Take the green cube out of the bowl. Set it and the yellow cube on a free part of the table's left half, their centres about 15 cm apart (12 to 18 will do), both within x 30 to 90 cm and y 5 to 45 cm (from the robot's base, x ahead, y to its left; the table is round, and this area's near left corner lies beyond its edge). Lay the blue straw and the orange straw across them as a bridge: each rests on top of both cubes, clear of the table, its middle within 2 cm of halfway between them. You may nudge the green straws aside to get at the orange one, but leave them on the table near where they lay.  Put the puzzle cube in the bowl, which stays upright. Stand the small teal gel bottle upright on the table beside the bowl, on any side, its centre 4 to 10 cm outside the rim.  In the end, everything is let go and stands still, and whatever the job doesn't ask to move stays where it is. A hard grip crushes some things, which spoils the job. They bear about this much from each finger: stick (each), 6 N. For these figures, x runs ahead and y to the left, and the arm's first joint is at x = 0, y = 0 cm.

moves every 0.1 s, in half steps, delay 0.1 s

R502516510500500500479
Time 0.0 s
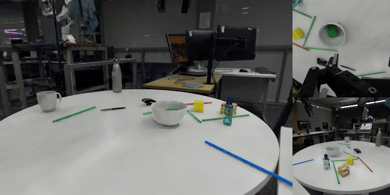C514 R519478386494597524421510439088e635410323

R503532520498498500479
R507570546496494498482
R510602572492490496491
R515634597488486494500
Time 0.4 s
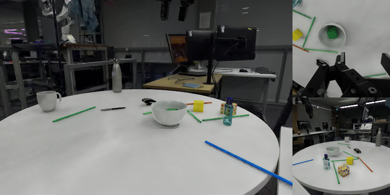C514 R519484388494597523422510439067e634410325

R517652611486482494500
R516662615482478491500
R514664615480476491500
R511664610480474493500
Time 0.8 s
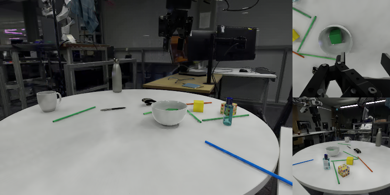C514 R523505403497599516427509432067e625409334

R507664608480474495500
R505664606480476495500
R503662606482480497500
R497648596484484498500
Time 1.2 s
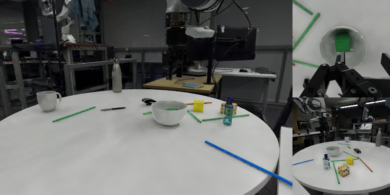C514 R527530418500600506436505424067e612411349

R493636586488486500500
R488602564492490502500
R485574544496494502500
R483538527
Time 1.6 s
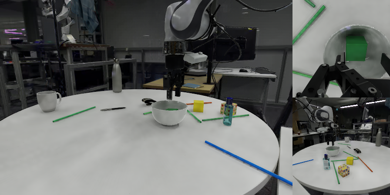C514 R528551428502600500440501420067e601417363

R485512518
R490496514
R492492512
R494492510
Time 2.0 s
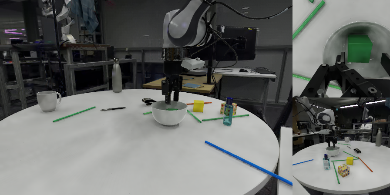C514 R527555430502600500440501420067e598419367

R496494508
R496496508
R498498506
hold
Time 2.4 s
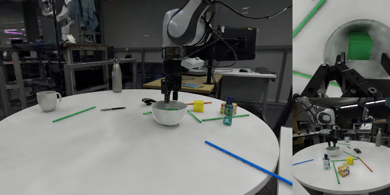C514 R526554431501600500441500419067e598419367

hold
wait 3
R498516496
R498530494
R498550494
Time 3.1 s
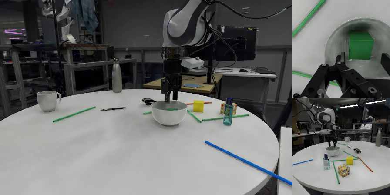C514 R527554431500600500441500419067e598420367

R498566494
R500566496
R502558496
R502542498
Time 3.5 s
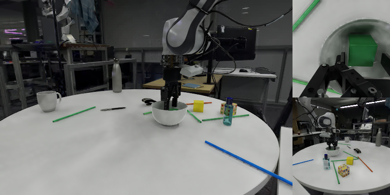C514 R526562431500600499441500419067e594422370

R500530498
R500516500
R500506500
R500502500502502500460
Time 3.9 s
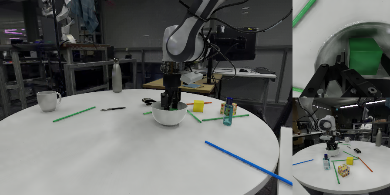C514 R526567430500600499441499419067e592424373

R500500500502502500460
R500500500502502500460
R500500500502502500460
R500488498500502500460
